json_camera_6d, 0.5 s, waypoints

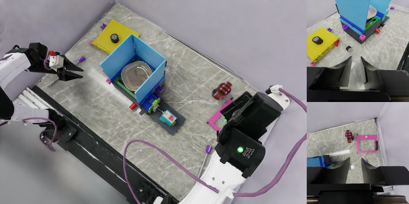R 281 34 561, 52 -31 79, 68 72 -16, 39. L -351 -141 808, 95 4 31, 3 97 -24, 30. Camera 883, 0 -25 -97
{"right": {"position": [0.281, 0.034, 0.561], "rotation": [0.521, -0.618, -0.588, 0.675, 0.720, -0.160], "gripper": 0.039}, "left": {"position": [-0.351, -0.141, 0.808], "rotation": [0.307, -0.242, -0.921, 0.033, 0.969, -0.244], "gripper": 0.030}}

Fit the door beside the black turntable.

{"right": {"position": [0.331, 0.066, 0.575], "rotation": [0.493, -0.649, -0.579, 0.709, 0.686, -0.166], "gripper": 0.040}, "left": {"position": [-0.352, -0.141, 0.807], "rotation": [0.307, -0.242, -0.920, 0.033, 0.969, -0.244], "gripper": 0.030}}
